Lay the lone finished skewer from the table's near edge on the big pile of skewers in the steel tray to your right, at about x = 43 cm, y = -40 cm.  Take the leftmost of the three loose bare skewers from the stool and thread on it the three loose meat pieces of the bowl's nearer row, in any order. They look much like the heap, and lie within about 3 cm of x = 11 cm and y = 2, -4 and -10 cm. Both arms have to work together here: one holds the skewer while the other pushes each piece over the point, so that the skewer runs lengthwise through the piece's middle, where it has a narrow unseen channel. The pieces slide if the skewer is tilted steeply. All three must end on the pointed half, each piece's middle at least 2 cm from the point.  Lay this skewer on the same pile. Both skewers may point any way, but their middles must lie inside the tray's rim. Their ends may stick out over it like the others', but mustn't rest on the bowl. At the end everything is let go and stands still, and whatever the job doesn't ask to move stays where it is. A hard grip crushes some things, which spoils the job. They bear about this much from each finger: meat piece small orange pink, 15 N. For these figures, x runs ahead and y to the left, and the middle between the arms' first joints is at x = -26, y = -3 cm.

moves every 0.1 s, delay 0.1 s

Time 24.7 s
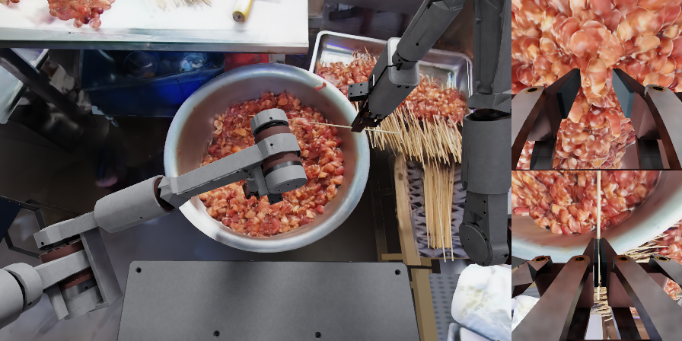C570 R551625320500600501515500599002e584596257 L502650290500600500406500465038e426598257

L500500500500500500495
L500500500500500500495
L500500500500500500490
L500500500500500500490
L500500500500500500490
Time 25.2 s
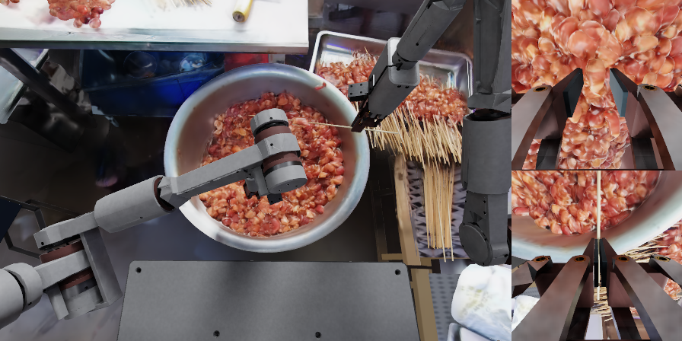C570 R551625320500600501515500599002e584596257 L502650290499600500406499465027e426598257

L501500500500500500490
L500500500500500500490
L500500500500500500490
L500500500500500500495
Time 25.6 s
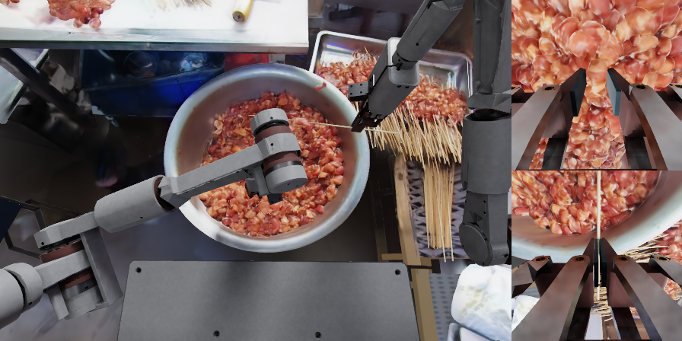C570 R551625320500600501515500599002e584596257 L502650290500600500406500465024e426598257

L500500500500500500495
L499491501500500500495
L497482503500500500505
L486474513500491500500
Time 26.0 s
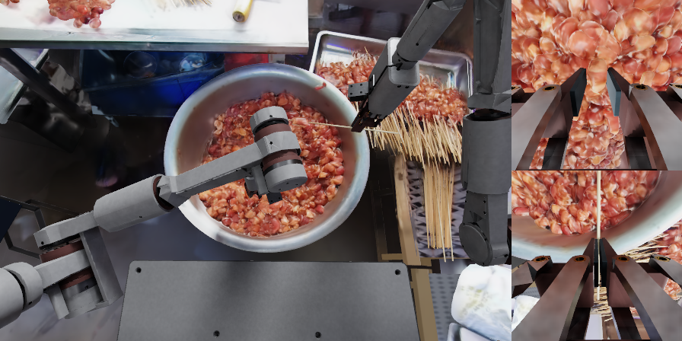C570 R551625320500600501515500599002e584596257 L502647291500600500406500465024e427597258

L476469521500483500500e502500500
L468473528500477500500e497501499
L463479530500472499500
L459481533500471500500
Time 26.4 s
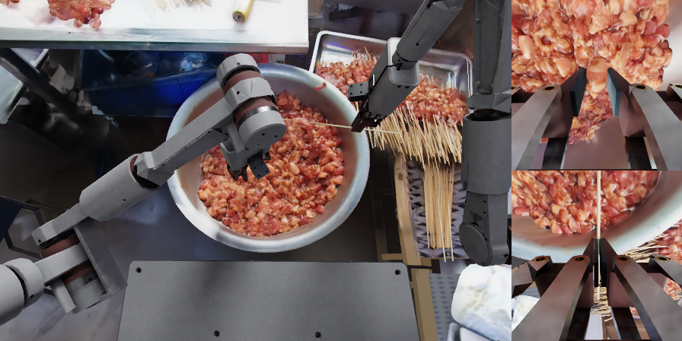C570 R551625320500600501515500599002e584596257 L489635302500600499423500436024e425596259

L458481534500471500500
L465482536500471500500e485488516
L469483540500470500500e487483520
L483488544501473500500
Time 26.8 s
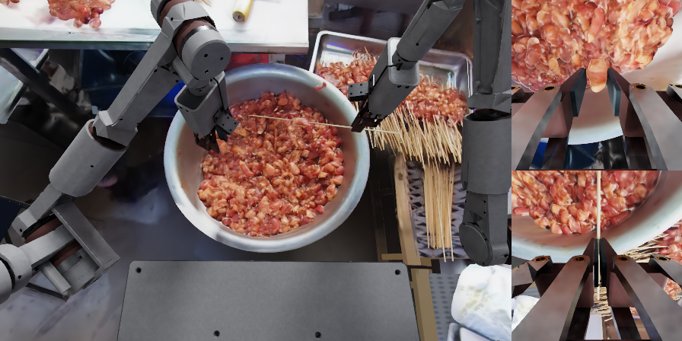C570 R551625320500600501515500599002e584596257 L473628317500600499460499409024e422592264

L498493543501476500500
L514495528500484500500
L524496515500491500500e512480515
L523498505500497500500e503484513
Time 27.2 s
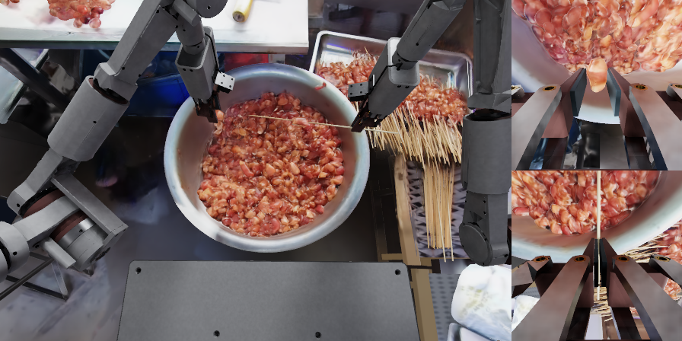C570 R551625320500600501515500599002e584596257 L478626330501600499485499401024e426585270

L515498501
L507500499
L502500499
hold
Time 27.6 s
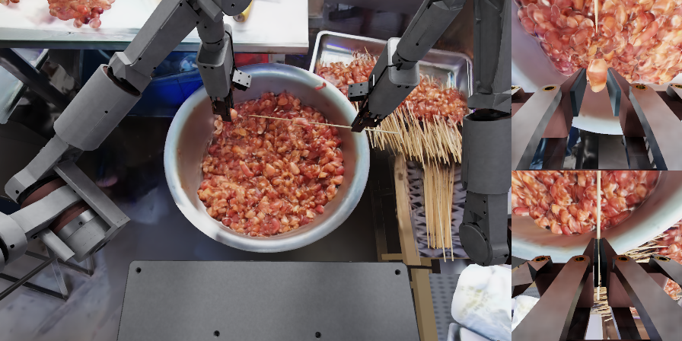C570 R551625320500600501515500599002e584596257 L481626330500600500485500401024e428581273

hold
L505499499500500500508
L510498498
L512499497
L513500498e497490508
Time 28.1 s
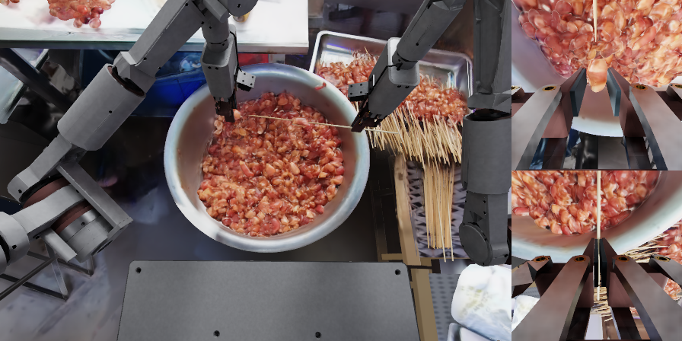C570 R551625320500600501515500599002e584596257 L485625329500600499485499401024e429580273

L514500498e495488510
L511499500
L520500498
L529500496
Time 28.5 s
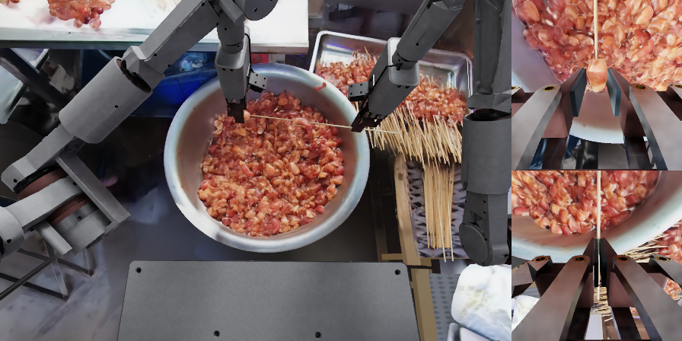C570 R551625320500600501515500599002e584596257 L492626329500600499485499401024e430576276

L530499495e513483508
L530500495e511481509
L529499497
L530499496
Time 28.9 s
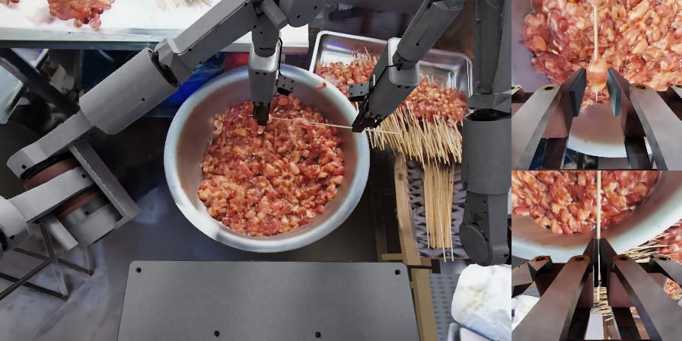C570 R551625320500600500515500599002e584596257 L505626327500600499485500401024e437571277

L523499497
L517499497e509487504
L509499498e503491504
hold
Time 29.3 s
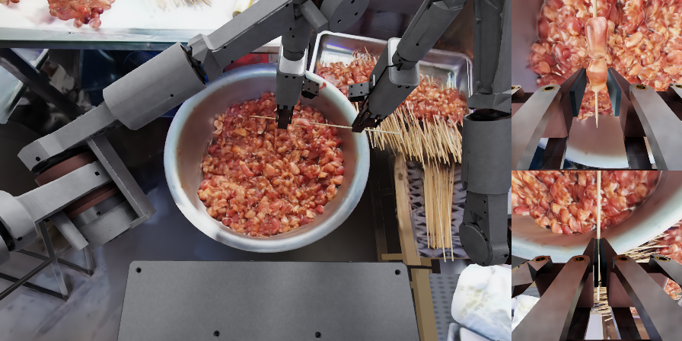C570 R551625319500600500515500599002e584596257 L513625325500600500485500401024e443567277

hold
hold
hold
L500500500500500500514
L500500500500500500512
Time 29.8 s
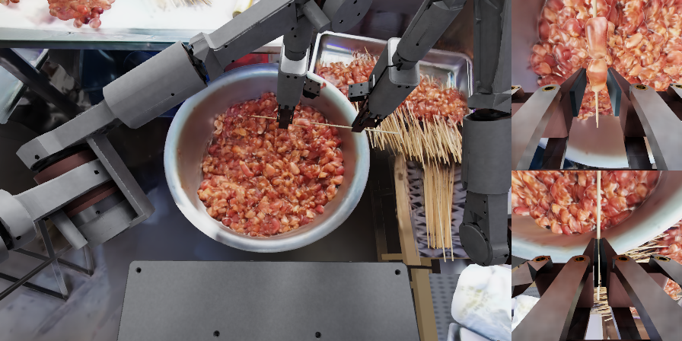C570 R551625320500600500515500599002e584596257 L513625325500600500485500401027e443566277

L500501500500500500508
hold
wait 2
L500490499
L500480499
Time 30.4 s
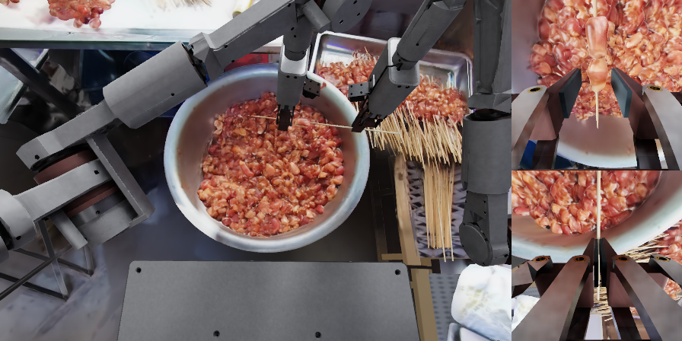C570 R551625320500600500515500599002e584596257 L512624325500600500485500401035e442566278

L493482490500506500500
L487487480500513500500
L478498469500521500500e467520500
L471507459500527500500e460528496
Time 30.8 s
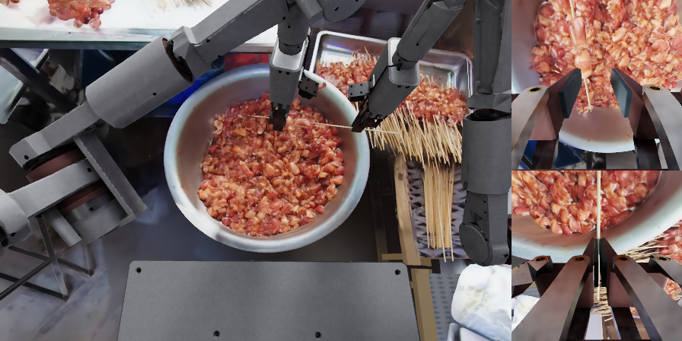C570 R551625320500600500515500599002e584596257 L508618317500600500466500406035e436570278

L468515458500529500500
L468520456500530500500
L468525457500530500500
L469529458499530500500e468538473
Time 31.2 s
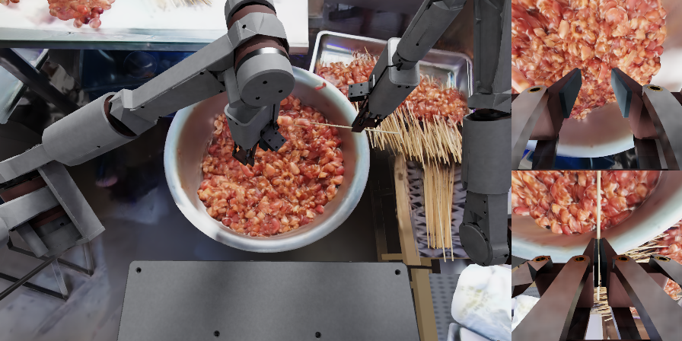C570 R551625320500600500515500599002e584596257 L494625298500600500427500431035e420582274

L477532469499526500500e480537470
L488534478499522500500
L494525487500515500500
L496516495500509500500e501517483
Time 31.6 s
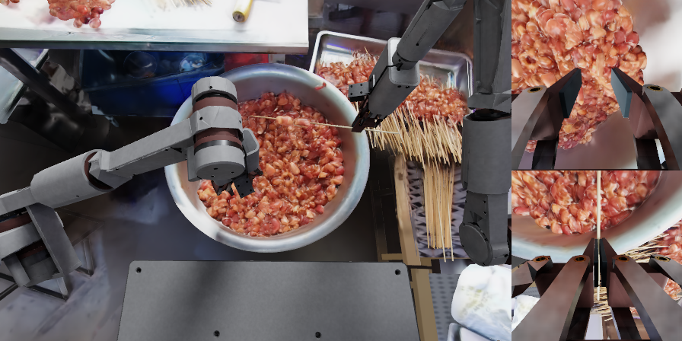C570 R551625320500600500515500599002e584596257 L487638288500600499409500459035e411592266

L499508498500504500500e507515484
L502503497
hold
hold
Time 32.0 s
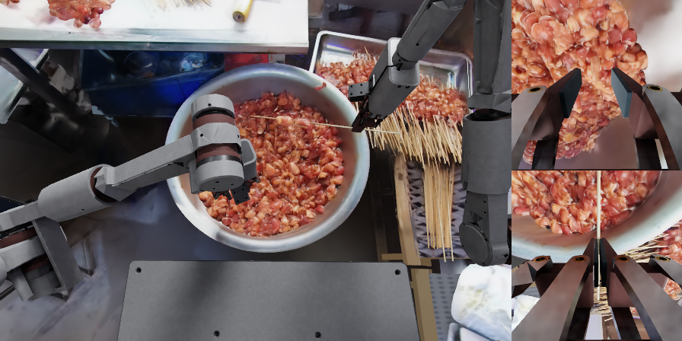C570 R551625320500600500515500599002e584596257 L486640288500600500407500463035e411596262

hold
L501507500500500500495
L501513500500500500495
L500517499e509516481
L500519499e512520475
L502516498
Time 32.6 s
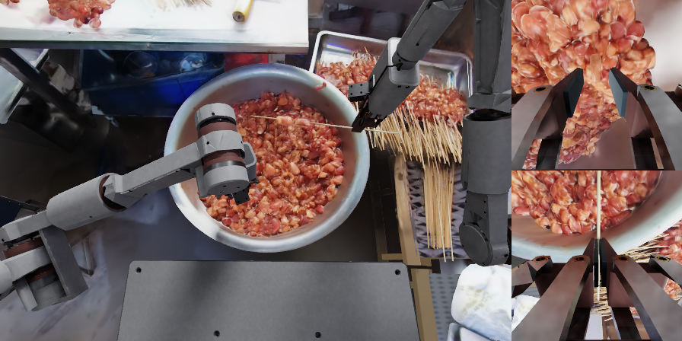C570 R551625320500600500515500599002e584596257 L487647288500600500407500463031e412599258

L501512498
L500506499e507508489
Le508507490
L502500498
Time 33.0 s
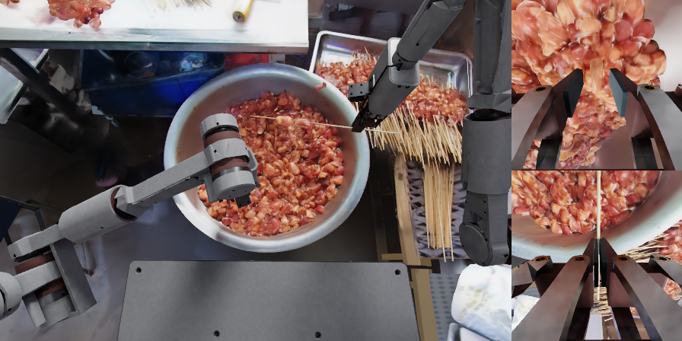C570 R551625320500600500515500599002e584596257 L487650288500600500407500463031e414602253

hold
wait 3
L500500500500500500495
L500500500500500500495
L499500500500500500490
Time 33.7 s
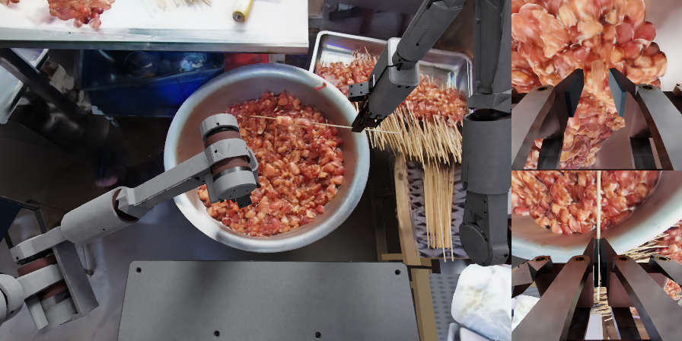C570 R551625320500600500515500599002e584596257 L487650288500600500407500463027e415603253

L500500500500500500490
L500501500500500500490
L500500500500500500491
L500500500500500500492
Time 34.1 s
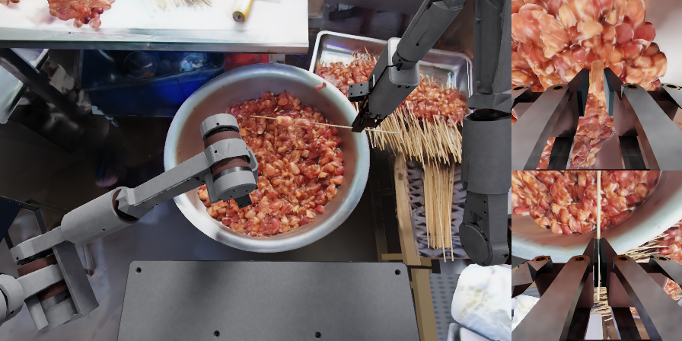C570 R551625320500600500515500599002e584596257 L487650288500600500407500463016e415603252

L500500500500500500495
L500500500500500500495
L499491502500500500505
L497482503
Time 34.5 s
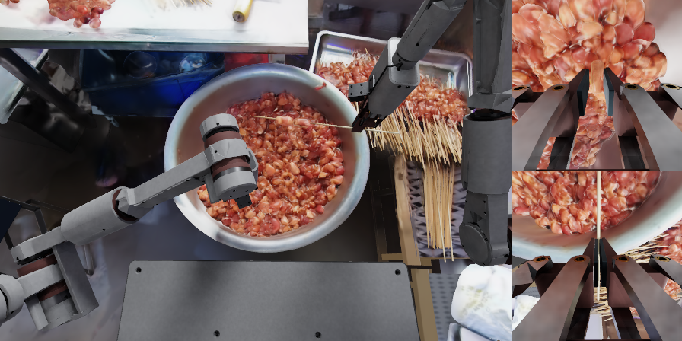C570 R551625320500600500515500599002e584596257 L487649288499600500407499463016e416603253

L493474513500493500500e513498501
L488469522500485500500e515496503
L485472530500477499500
L481477537501472500500
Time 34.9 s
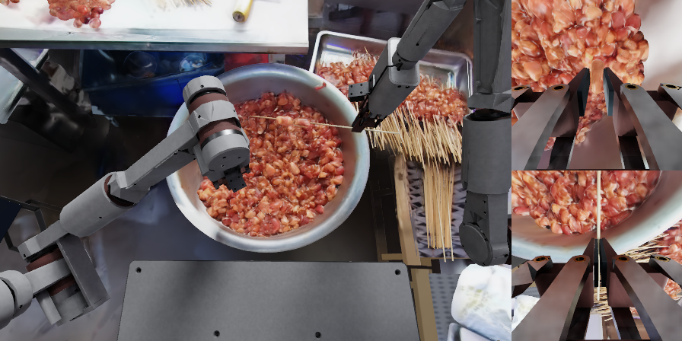C570 R551625320500600500515500599002e584596257 L482637297500600499417500444016e420600255

L480478539500471500500
L481478538500471500500
L485481541500471500500e500480523
L490484542501472499500e498476525
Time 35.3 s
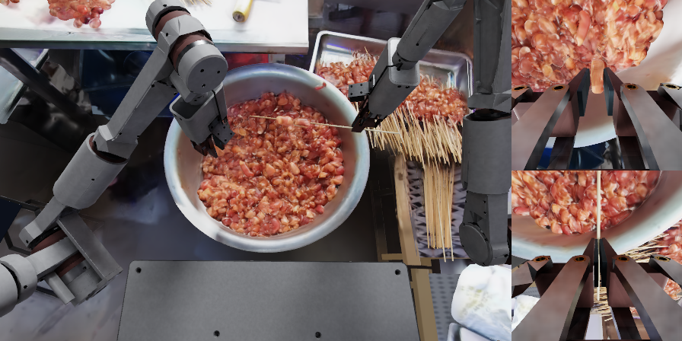C570 R551625320500600500515500599002e584596257 L475628314500600499450499413016e423594261

L496489542501473500500
L503493541500474501500
L516495526500484500500
L525497512500493500500e508481514
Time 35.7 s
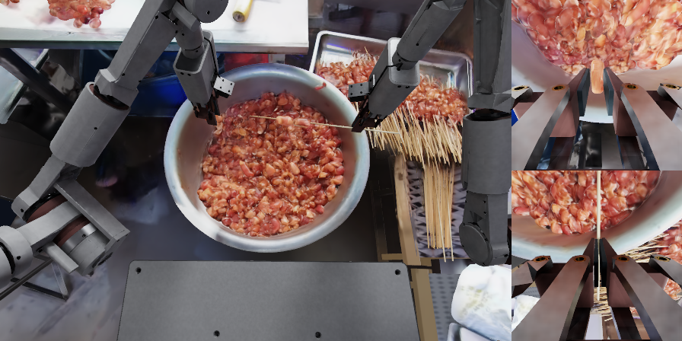C570 R551625320500600500515500599002e584596257 L475625330500600500483500401016e426586269

L522499503500497500500e500485513
L513499500
L507500500
hold
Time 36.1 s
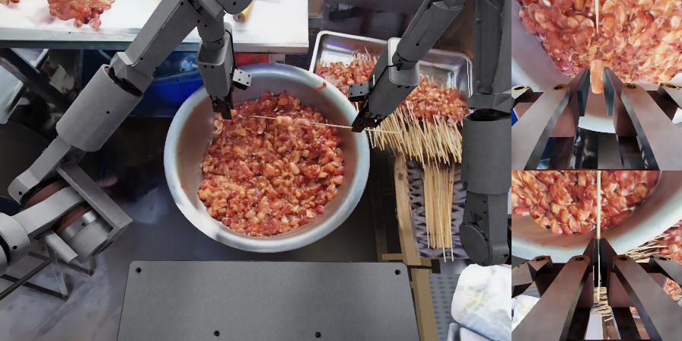C570 R551625320500600500515500599002e584596257 L482625330500600500486500401016e429581272

hold
hold
L504500499500500500508
L509499498
L511499497
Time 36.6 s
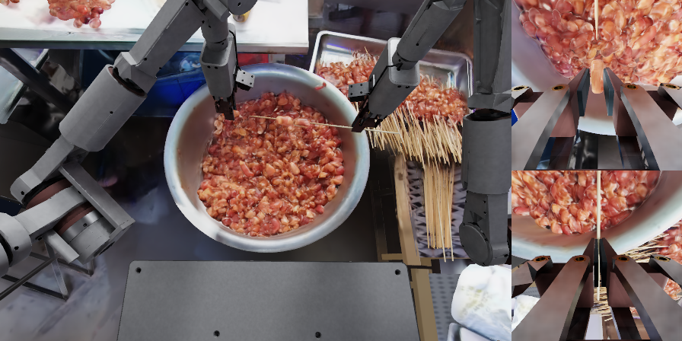C570 R551625320500600500515500599002e584596257 L484625330500600500485500401016e429581273

L513500498e495491508
L513500498e493489511
L510499499
L518499498
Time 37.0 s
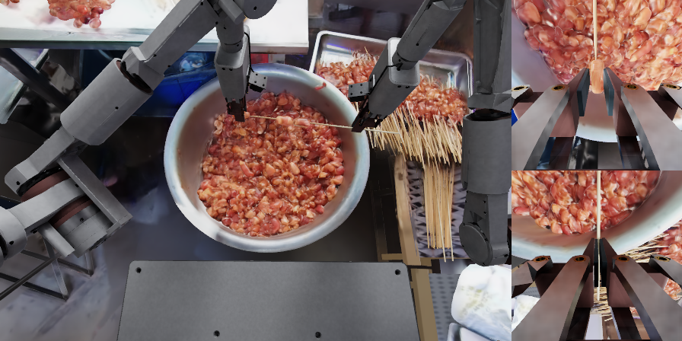C570 R551625320500600500515500599002e584596257 L489625329500600500486500401016e431577275

L524500497
L527500496e508485508
L528499496e507482510
L518499499
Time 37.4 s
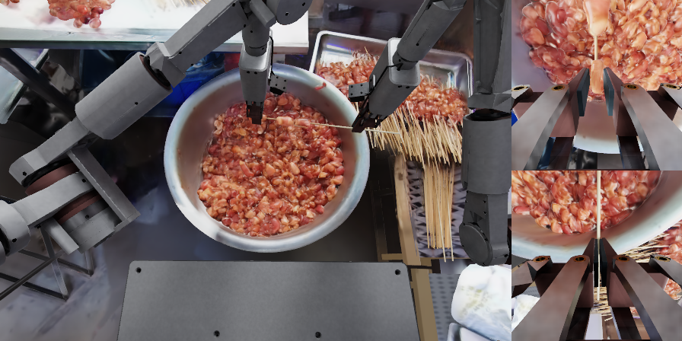C570 R551625319500600500515500599002e584596257 L500625327500600500486500401016e435573276

L514500498
L508500499
L502499500e497496503
Le495497503
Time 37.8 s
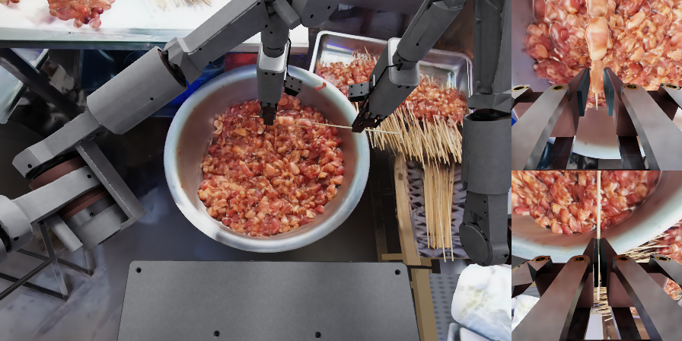C570 R551625319500600500515500599002e584596257 L505625326500600500485500401016e438571277

hold
hold
hold
L500500500500500499521
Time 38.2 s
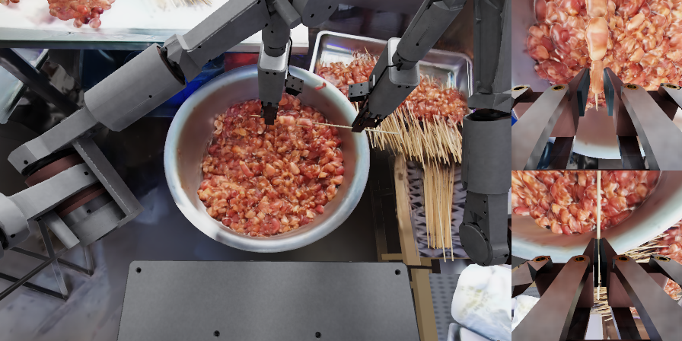C570 R551625320500600500515500599002e584596257 L505625326500600500485500401016e437570278

L500500500500500499521
L500500500500500500514
hold
hold
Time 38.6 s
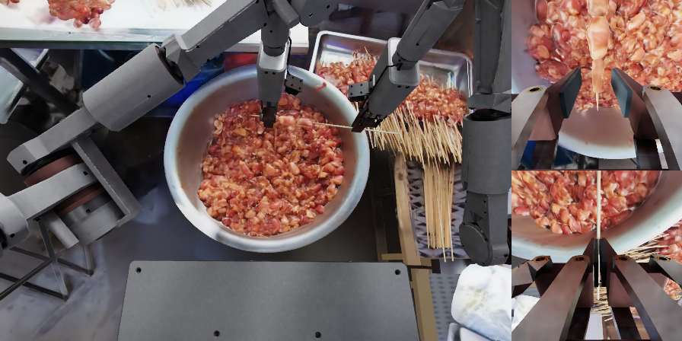C570 R551625320500600500515500599002e584596257 L505624327500600500485500401036e437570278

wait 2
L499493500
L498485500
R508500501500504500500 L488477499
R517500501500507500500 L478472497e479493510
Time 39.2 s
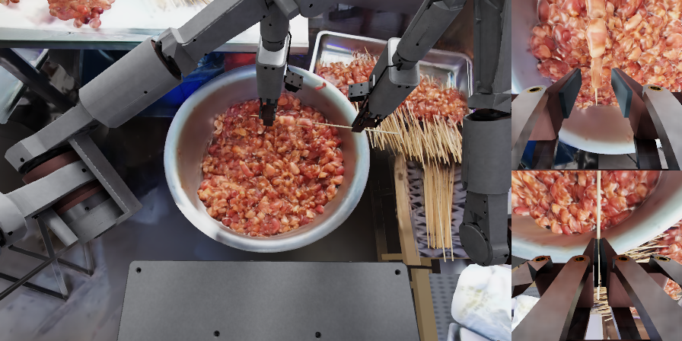C570 R551625320499600501516499599002e585597257 L503619326501600500485500401036e434569279

R536500501500513500500 L465477495e466499509
R551501502500519500500 L453485495
R557505506500522501500 L449488493
R558509509500523501500 L448487492
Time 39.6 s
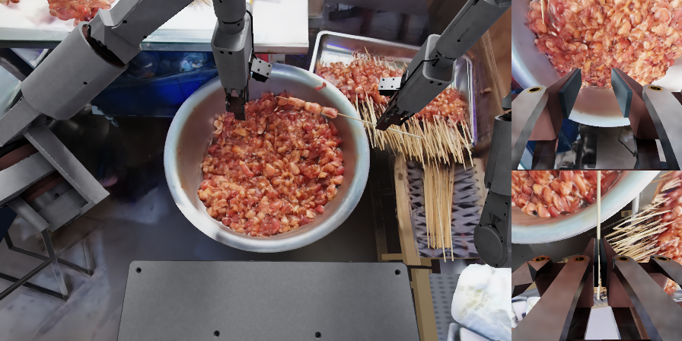C570 R570625321499600501541500591002e592598256 L485610323501600500485500401036e421570281

R548513511500526500500 L456488494
R536515513500528500500 L464491495
R530520516500528501500 L475494497
R528523518500528500500 L486496498
